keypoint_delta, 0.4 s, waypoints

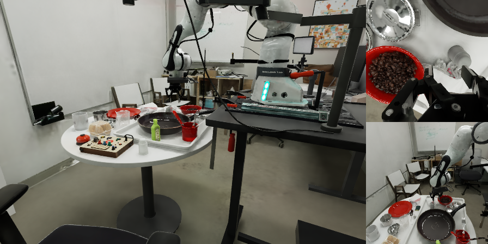R -55 311 1332, -2 100 1, -99 -2 -12, 54. Camera 430, 0 33 95, 100 0 0

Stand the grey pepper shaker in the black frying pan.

R459509506502497487510501510
